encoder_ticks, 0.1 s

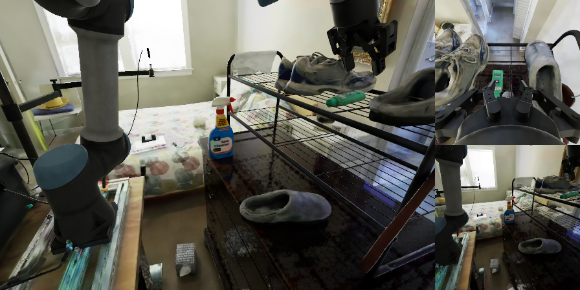R joints -207 -75 75 -115 -75 -28, 709 -142 409, 49 4 -87, 7 -100 -1, 60. Camera 268 -540 473, 22 87 -45, 97 -26 -3
-310,1192,2897,735,1196,1731,60

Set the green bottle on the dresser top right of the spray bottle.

-259,1207,2917,708,1159,1779,60
